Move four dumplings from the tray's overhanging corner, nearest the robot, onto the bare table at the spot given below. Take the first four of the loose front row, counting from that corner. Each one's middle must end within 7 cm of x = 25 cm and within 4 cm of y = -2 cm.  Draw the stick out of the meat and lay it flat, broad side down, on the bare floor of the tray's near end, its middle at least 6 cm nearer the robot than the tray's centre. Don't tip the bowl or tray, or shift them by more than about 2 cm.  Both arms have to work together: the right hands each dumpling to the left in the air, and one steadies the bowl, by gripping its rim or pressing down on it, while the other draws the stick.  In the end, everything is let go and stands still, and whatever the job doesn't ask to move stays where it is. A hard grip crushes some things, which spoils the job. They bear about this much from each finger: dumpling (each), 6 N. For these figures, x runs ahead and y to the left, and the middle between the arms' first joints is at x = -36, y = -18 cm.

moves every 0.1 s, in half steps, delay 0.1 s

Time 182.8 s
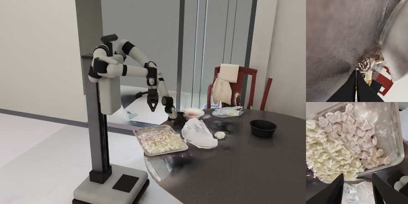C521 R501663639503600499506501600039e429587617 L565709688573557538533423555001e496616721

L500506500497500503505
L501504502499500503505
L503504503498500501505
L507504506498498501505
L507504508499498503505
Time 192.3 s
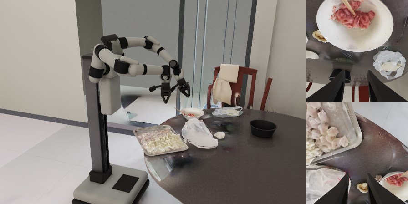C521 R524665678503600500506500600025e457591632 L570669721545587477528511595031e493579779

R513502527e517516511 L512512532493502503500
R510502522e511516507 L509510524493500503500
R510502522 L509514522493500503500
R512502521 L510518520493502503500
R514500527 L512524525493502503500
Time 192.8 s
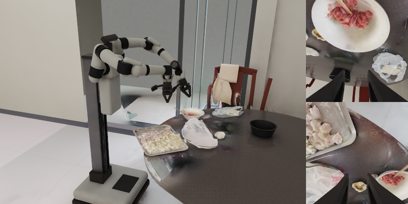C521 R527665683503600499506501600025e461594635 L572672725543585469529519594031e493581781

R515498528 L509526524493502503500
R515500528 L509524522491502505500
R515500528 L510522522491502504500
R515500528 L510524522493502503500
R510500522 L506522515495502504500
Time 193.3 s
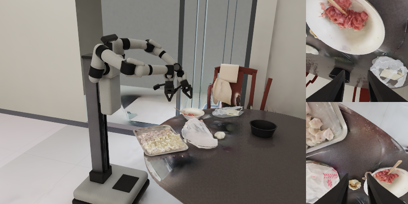C521 R530665690503600499506501600025e465595640 L575676730540583461530528591031e495586781

R512500519 L508522514496500501500
R512502521 L507524508496502501500
R514502527 L505532509497502503500
R515502528 L508532510497502503500
R515502528 L507532508
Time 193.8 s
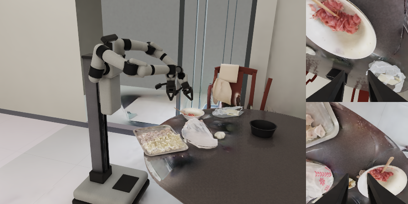C521 R534666696503600499506501600025e468596645 L577682733539582458529532590031e497591781

R514502527 L507532508496502501500
R516502526 L507532506
R513502518 L505526507498502501500
R511506517 L504520505e505526507
R512510519 L505518502e505526507
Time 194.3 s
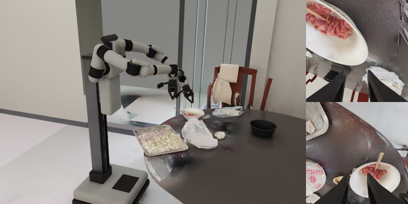C521 R537666702503600499506500600025e472598650 L580687734538581455531535589031e499596779

R513512523 L502526510
R514512525 L497534520
R514512525e513502527 L500530517
R513514523e511502528 L501522504
R512512525 L504522499
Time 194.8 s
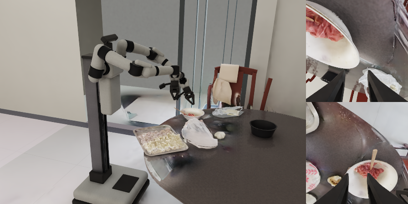C521 R541669707503600499508501600025e475601656 L581691737539581456530534589031e500601779

R506510521 L501518504e502524506
R503516518 L498512501e500518511
R508520514 L493510505
R508524516 L494510513
R507522519 L493510511
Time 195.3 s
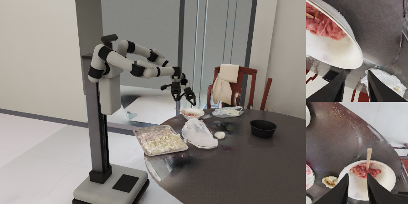C521 R544674710503600498507502600025e477603662 L583692735539580454531536588031e501603779

R503520520 L495508508
R504518516 L496506506
R505516513 L496504501e496510512
R504514511 Le497510514
R502512512
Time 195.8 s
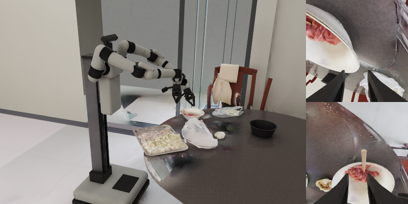C521 R545678713503600498507502600025e479605666 L582693735538581455531535588031e500604780

R500508511 L501498504
R500508506
R500510504
R500512504
R500512506
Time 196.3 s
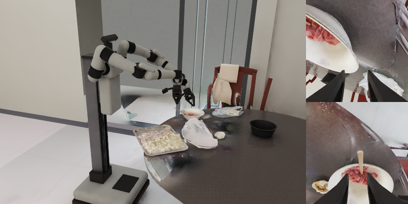C521 R546681714503600498507502600025e479607668 L582694736538581455531535589031e500605781

R500510506 Le498512511
R500508504 Le496514512
R500508504 L497504503
R500508504 L498506505
R500508504
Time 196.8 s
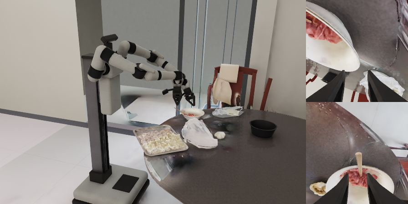C521 R547683715503600498507502600025e480608670 L582693736538581455531535588031e500606783

R500508504 L503496497
R500510504
R500510504 L504496500
R500508504 L502498499
R500508504 Le497510510
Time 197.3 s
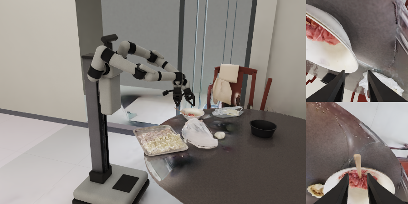C521 R547685715503600498507502600025e480609672 L582694736538581455531535589031e500606783

R498506505 Le496512512
R497502503 L496504501
L497504503
hold
hold
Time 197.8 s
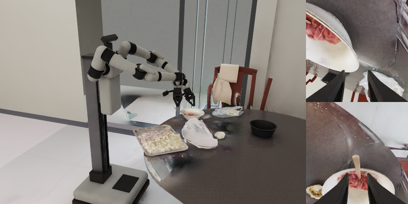C521 R547686716503600498507502600025e480609672 L582694736538581455531535589031e499607784

hold
hold
hold
hold
hold
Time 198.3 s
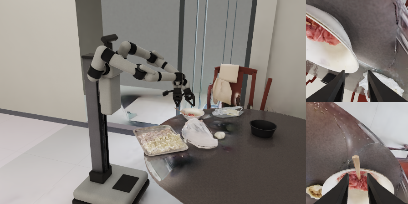C521 R547686716503600498506502600025e480609672 L581694736538581455531535589031e500608784

hold
L505510496
L510516492
L509520490
L504516483
L503512486
L504510488
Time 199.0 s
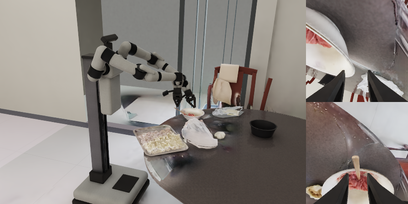C521 R547686716503600498506502600025e480609672 L584697736538581456530534589031e501611782

L504512488
L504512488e502522495
L504512488e502522495
L496512491
L494508489
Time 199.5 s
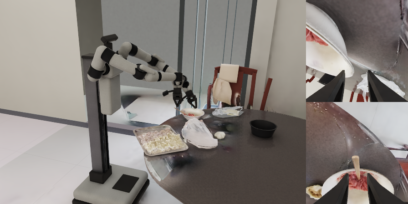C521 R547686716503600498506501600025e480609672 L586698734539581455530534589031e501614781

L498504494
L499502496
L497502493
L497502493
L498502494
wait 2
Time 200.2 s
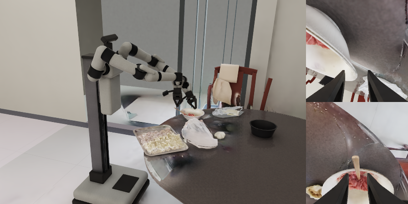C521 R547686716503600498506501600025e480609672 L585699733538581455531535589031e501614780

hold
hold
L500500500500500500477
L500500500500500500477
L502500499500500500489
hold
